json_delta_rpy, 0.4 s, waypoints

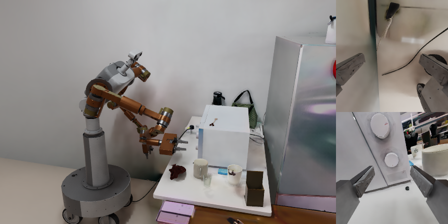R 754 -202 109, 100 0 0, 0 -95 -30, 55. L 299 469 -369, 10 2 -99, 1 -100 -2, 84. Base. Camera 1040 -1870 954, -22 91 -34, 97 23 0

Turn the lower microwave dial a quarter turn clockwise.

{"done": true}
